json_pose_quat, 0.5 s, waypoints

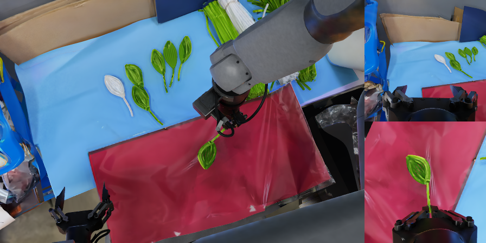R 346 -163 75, -17 2 -98, 89 44 -15, 3. L 286 194 162, 79 -15 -59, -15 -99 4, 88. Camera 123 14 1188, 23 -7 -97, -28 -96 0
{"right": {"position": [0.346, -0.163, 0.075], "rotation": [0.079, -0.528, -0.845, 0.039], "gripper": 0.003}, "left": {"position": [0.286, 0.194, 0.162], "rotation": [0.053, 0.891, -0.058, 0.448], "gripper": 0.088}}

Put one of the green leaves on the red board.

{"right": {"position": [0.307, -0.188, 0.045], "rotation": [0.097, -0.462, -0.881, 0.044], "gripper": 0.000}}
